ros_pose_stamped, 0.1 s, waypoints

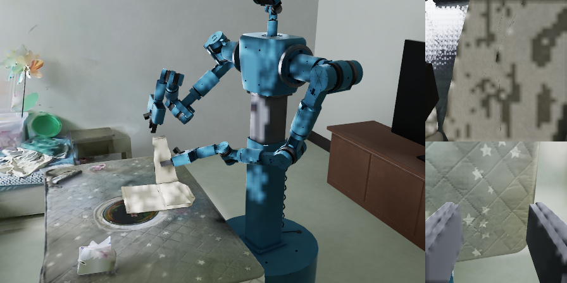R 412 -392 211, 10 -32 -94, -15 -94 30, 35. L 418 -223 91, 63 -69 -36, -77 -63 -14, 61. Base. Camera 1185 1495 877, -48 -81 -34, -86 51 0
right_pose: {position: {x: 0.4117, y: -0.3921, z: 0.2109}, orientation: {x: 0.983, y: -0.065, z: 0.061, w: 0.159}}
right_gripper: {position: 0.0353}
left_pose: {position: {x: 0.4181, y: -0.2230, z: 0.0908}, orientation: {x: 0.727, y: -0.387, z: 0.534, w: 0.190}}
left_gripper: {position: 0.0611}
base: {forward: 0.0000, left: 0.0000, turn_left: 0.000}

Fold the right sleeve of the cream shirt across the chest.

right_pose: {position: {x: 0.4118, y: -0.4189, z: 0.2049}, orientation: {x: 0.990, y: -0.074, z: 0.069, w: 0.102}}
right_gripper: {position: 0.0357}
left_pose: {position: {x: 0.4175, y: -0.2107, z: 0.1206}, orientation: {x: 0.758, y: -0.336, z: 0.517, w: 0.212}}
left_gripper: {position: 0.0514}
base: {forward: 0.0000, left: -0.0001, turn_left: -0.005}
